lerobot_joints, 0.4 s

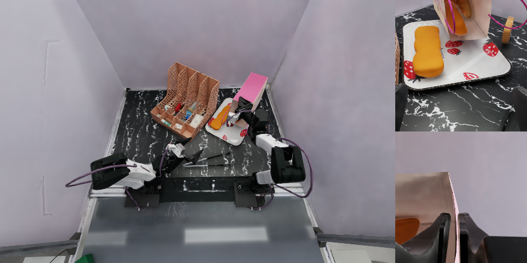R joints 5 79 34 47 -29 -86, 419 -221 256, 84 54 2, -1 -3 100, 5. L joints -66 73 6 80 -18 3, 176 27 191, 66 -72 22, -74 -67 2, 88. Camera -196 10 951, 51 0 -86, 0 -100 -1
{"right_j1.pos": 4.5, "right_j2.pos": 79.1, "right_j3.pos": 33.7, "right_j4.pos": 46.8, "right_j5.pos": -28.6, "right_j6.pos": -86.3, "right_grip.pos": 6, "left_j1.pos": -66.2, "left_j2.pos": 72.6, "left_j3.pos": 6.1, "left_j4.pos": 79.5, "left_j5.pos": -18.3, "left_j6.pos": 3.0, "left_grip.pos": 97}

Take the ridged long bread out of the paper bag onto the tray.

{"right_j1.pos": 4.5, "right_j2.pos": 79.1, "right_j3.pos": 33.7, "right_j4.pos": 46.8, "right_j5.pos": -28.6, "right_j6.pos": -86.3, "right_grip.pos": 0, "left_j1.pos": -66.3, "left_j2.pos": 73.2, "left_j3.pos": 4.9, "left_j4.pos": 82.4, "left_j5.pos": -18.0, "left_j6.pos": 4.5, "left_grip.pos": 98}
